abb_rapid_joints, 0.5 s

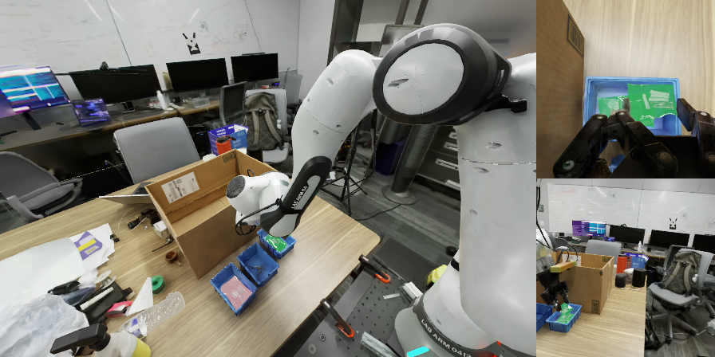R joints 4 25 12 -128 -46 135 -40, 491 72 104, 0 -45 -90, -100 -6 3, 55. Camera 99 395 738, 65 -47 -59, -62 -79 -5
MoveAbsJ [4.4,25.2,11.9,-127.8,-46.3,135.4,-39.7], vmax, fine, tool0;
g_MoveTo 54.7;

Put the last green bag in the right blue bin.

MoveAbsJ [6.4,31.6,10.1,-124.1,-50.9,137.5,-34.1], vmax, fine, tool0;
g_MoveTo 15.0;
